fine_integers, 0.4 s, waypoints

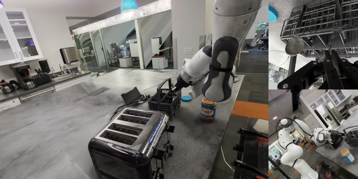R 543 -137 173, 62 -35 -70, 35 92 -15, 10. Camera 222 571 502, 62 -70 -35, -77 -62 -14
54331,-13707,17346,3580,23493,-3583,959

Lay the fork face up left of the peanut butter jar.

54323,-13875,18465,3646,23549,-3683,0
